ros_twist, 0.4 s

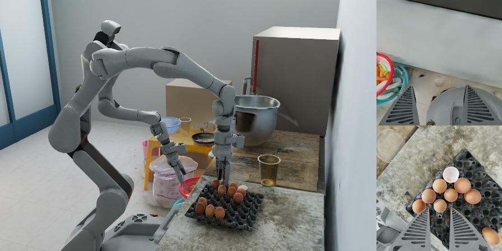R 543 -256 116, 0 0 -100, 46 -89 0, 45. L 332 204 -129, 41 -4 -91, -1 -100 4, 119. Base. Camera 488 -1720 904, -6 94 -34, 100 7 0

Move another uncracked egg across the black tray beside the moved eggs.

right_twist: {linear: {x: -0.003, y: 0.002, z: -0.009}, angular: {x: 0.00, y: 0.01, z: 0.00}}
right_gripper: {position: 0.047}
left_twist: {linear: {x: 0.000, y: 0.000, z: 0.000}, angular: {x: 0.00, y: 0.00, z: 0.00}}
left_gripper: {position: 0.119}
cmd_vel: {linear: {x: 0.000, y: 0.000}, angular: {z: 0.000}}
